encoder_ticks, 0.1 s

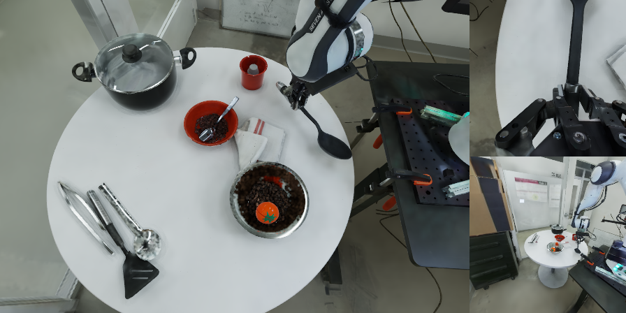R joints -8 37 -12 -135 40 162 1, 400 -185 62, -6 10 -99, 84 54 0, 23. Camera 573 337 718, 2 -45 -89, -100 -5 0
1960,2474,1909,516,2498,3893,2063,23

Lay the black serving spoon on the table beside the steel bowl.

2092,2343,1816,487,2350,3779,2136,0
